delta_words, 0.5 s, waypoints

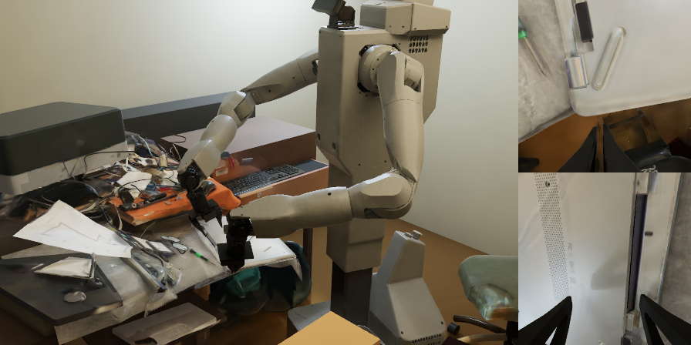R -164 860 1776, 36 93 7, -85 36 -37, 63. L -79 874 1519, -9 93 37, 98 1 21, 6. Camera 896, 0 34 94, 100 0 0

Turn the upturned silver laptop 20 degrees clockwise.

R right 22 down 9 away 10 tipaway 0 close 1 L left 6 up 1 away 23 tipaway 0 close 1
